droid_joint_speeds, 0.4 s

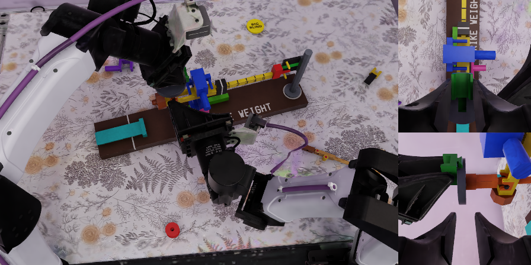R joints 63 99 38 62 50 89, 294 41 192, 97 23 1, 1 -1 -100, 25. L joints -29 105 104 -54 34 39, 356 30 224, 16 -72 -68, -98 -21 -1, 24. Camera -47 19 813, 42 -2 -91, -7 -100 -1

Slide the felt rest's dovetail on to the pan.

[0.01, 0.00, 0.00, 0.01, 0.03, 0.00, 0.70, 0.04, -0.05, -0.06, -0.01, 0.03, 0.04, 1.00]
